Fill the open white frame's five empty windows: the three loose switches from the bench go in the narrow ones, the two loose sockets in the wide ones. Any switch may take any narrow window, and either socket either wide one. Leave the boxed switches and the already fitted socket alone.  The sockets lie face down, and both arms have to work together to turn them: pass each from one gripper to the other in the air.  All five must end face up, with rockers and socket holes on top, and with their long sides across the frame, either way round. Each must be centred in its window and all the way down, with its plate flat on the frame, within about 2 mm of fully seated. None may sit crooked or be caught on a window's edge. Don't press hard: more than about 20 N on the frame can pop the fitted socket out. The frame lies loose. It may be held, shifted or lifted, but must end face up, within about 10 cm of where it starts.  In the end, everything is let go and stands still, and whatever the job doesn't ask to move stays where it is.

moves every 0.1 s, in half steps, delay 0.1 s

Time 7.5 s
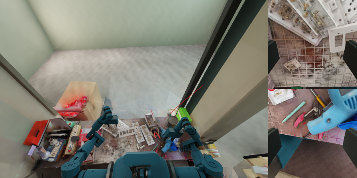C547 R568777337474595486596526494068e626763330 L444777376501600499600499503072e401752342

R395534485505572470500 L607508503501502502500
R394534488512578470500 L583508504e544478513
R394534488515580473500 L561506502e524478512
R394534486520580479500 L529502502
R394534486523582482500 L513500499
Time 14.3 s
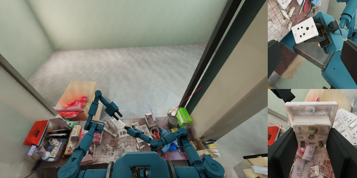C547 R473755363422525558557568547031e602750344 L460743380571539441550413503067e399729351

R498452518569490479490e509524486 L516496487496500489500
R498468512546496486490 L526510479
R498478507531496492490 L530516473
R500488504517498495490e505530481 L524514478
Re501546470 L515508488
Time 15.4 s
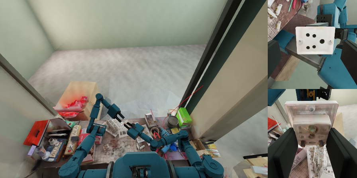C547 R473748367421510561560535572031e604755341 L467744374573534440545411504067e402738348

L516504487501498502500
L520504486
L518506486
L515506488
L511506489
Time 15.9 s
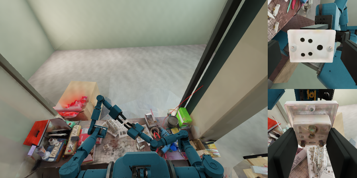C547 R473748367421510561560535572031e604755341 L471745371573535441546411504067e403742346

L510506492
L507504495
L505502496
Le488502498
Le487500501
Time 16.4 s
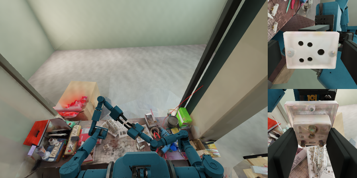C547 R473748367421510561560535572031e604755341 L473745369573535441546411504067e404744345

hold
hold
hold
L500500500502500499482
L500500500502500499482
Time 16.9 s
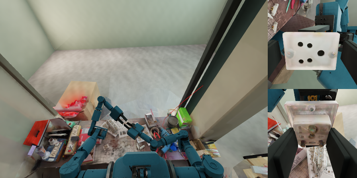C547 R473747367421510561560535572031e604755341 L473746369573535441546411504057e403744345

L500500500500500500492
L500500500500500500493
L500500500500500500493
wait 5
R500500500500500500534
R500500500500500500534
R500500500500500500523
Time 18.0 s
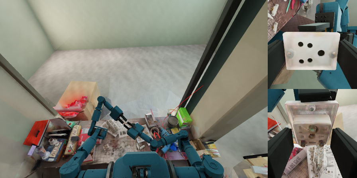C547 R473747367421510561560535572048e604755341 L473746369573535441546411504057e403744345

R500500500500500500507
hold
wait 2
R510498492
R519498484
R532504472497498493500e519524482
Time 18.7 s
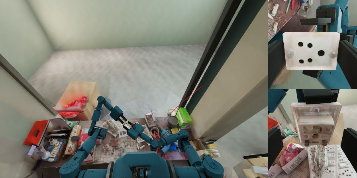C547 R475746365421509561560535572064e605755341 L473746369573535441546411504057e403744345

R544512464497498486500e522524480
R537526464494498474500 L500502500504500500490
R532540466491496461500 L500506500507500502490
R530546462487492451500e450570444 L497520499519504505490
R531552458485488446500e398650366 L496534500533506507490
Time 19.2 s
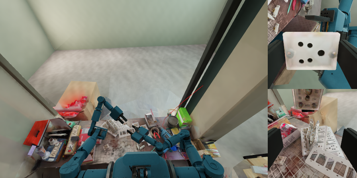C547 R485754357427536558567518572064e604756340 L473747369572541443547412497057e403745345

R532568444475486443500e400584419 L495548498547510511490
R532568440474482444500e422492498 L492560497558516516490
R527554449478484450500 L491566495562522521490
R526554451477488451500 L491570495563524523490
R519556443470494456500 L492568497561530525490
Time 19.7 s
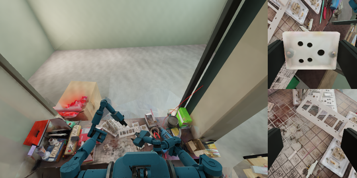C547 R495773343452580536562502579064e584764331 L471763369555576464554435447057e401749343

R515556438466500457500 L491568495558532529490
R510560434464508458500 L491568495556534532490
R507560431463512461500 L491568495552536533490
R507558431466512462500e445482487 L491564495546538536490
R507556435468512463500e455478494 L491562495542536537490
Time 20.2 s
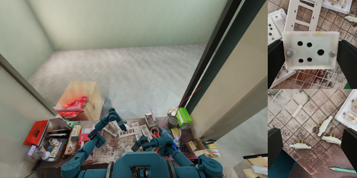C547 R499790325488599507568503573064e567759329 L469781368521598497542488410057e402754341

R508558456478510470500 L494558496532530533490
R506562465485508478500 L494554496523524525490e529534480
R503548480490504487500 L494548500515514516490e528548467
R502528493498502494500 L501548497505506507490
R501514497e509486518 L500532500
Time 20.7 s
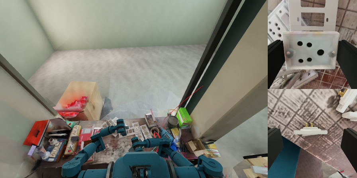C547 R500802318506600495573499568064e562758328 L467795368502599514525514404057e406760337

R502504499e509478524 L498518501e518532474
R504500505 L498508501e519528477
L505504496
hold
hold
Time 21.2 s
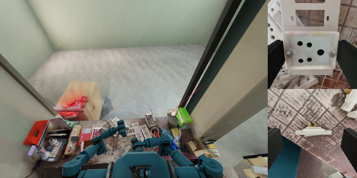C547 R500803317506600494573499569064e563756329 L467798368501599514523513404057e408765333

R500504500 L499506503
R502508499 L500512504496500501490
R506518498 L500512504e519516484
R507526497 L499512503e519524477
R507526497501500502500e519502510 L503510497
R506524498e518498512 L500504500
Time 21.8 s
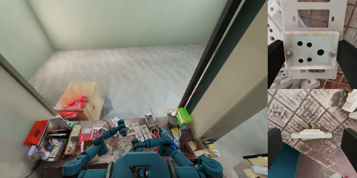C547 R500807317506600495573500568064e565758329 L466800369501599513524512404057e411767331

R507520502
R504518499 Le516514485
R501516497 Le519516484
R502516499 L504502499
R500510500 L500500500
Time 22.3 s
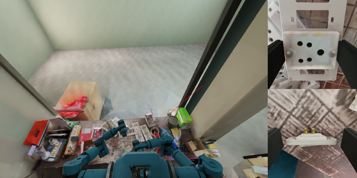C547 R501812316505600495573500568064e567758330 L467801369501599513524512404057e413768329

R500506500e504490509
Re503490512
hold
hold
hold
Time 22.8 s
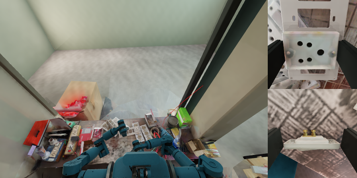C547 R501813316505600495573500569064e568758331 L466801369501599513524512404057e413769329

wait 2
L499502498
L499504498
L499504498
L499504498
Le509508490
Le510508492
